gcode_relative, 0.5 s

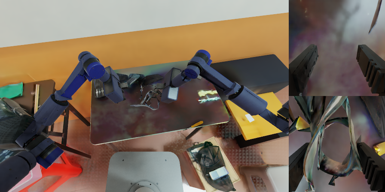R 527 -100 114, 29 23 -93, 95 -20 25, 44. L 494 113 134, 5 -31 -95, -97 -26 4, 40. Base. Head 0 60. Camera 135 -1 751, 50 0 -87, 0 -100 0

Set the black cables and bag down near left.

T1 G91 G1 X0.0 Y0.0 Z0.0 A0.0 B0.0 C0.0 S30.0
T2 G91 G1 X-32.1 Y-45.3 Z8.4 A-1.7 B-2.8 C-15.1 S40.0
